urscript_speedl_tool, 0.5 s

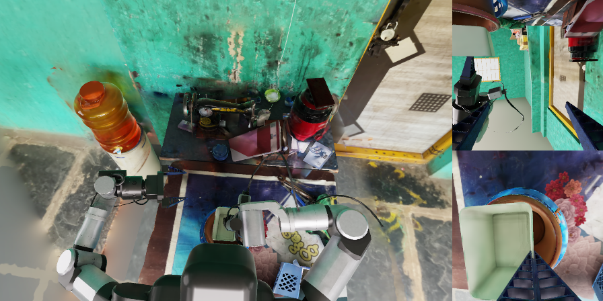R 28 1062 272, -13 95 29, 98 17 -11, 2. L -174 986 411, 96 24 13, -13 0 99, 103. Camera 1274, -1 87 50, 100 1 0

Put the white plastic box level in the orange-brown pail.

speedl(in_tool([-0.029, 0.019, 0.111, -0.01, -0.01, -0.01]), a=5) # right
rq_move(255) # right
speedl(in_tool([0.000, 0.000, 0.000, 0.00, 0.00, 0.00]), a=5) # left
rq_move(0) # left
